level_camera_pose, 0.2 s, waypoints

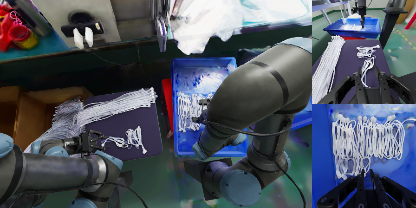R 265 976 166, 0 100 1, 100 0 0, 22. L -257 899 47, 73 67 14, 19 -1 -98, 45. Camera 752, 0 96 27, 100 0 0
R566744292500600501600500500022 L436725262573567514519499402045

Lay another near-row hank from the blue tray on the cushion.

R566746292500600501600500500022
